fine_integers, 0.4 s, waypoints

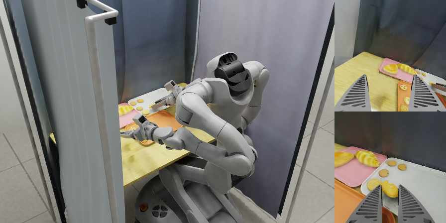R 588 -85 47, 73 36 -58, 44 -90 0, 44. L 360 264 184, 94 1 -34, 12 -94 31, 119. Camera -851 1013 1235, 64 -53 -56, -64 -77 0
58839,-8507,4749,-25539,-5976,-13179,4358,35981,26391,18388,23970,4121,16797,11928

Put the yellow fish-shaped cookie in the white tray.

60736,-9589,3835,-25489,-5839,-13308,4029,35981,26391,18387,23970,4121,16797,11902
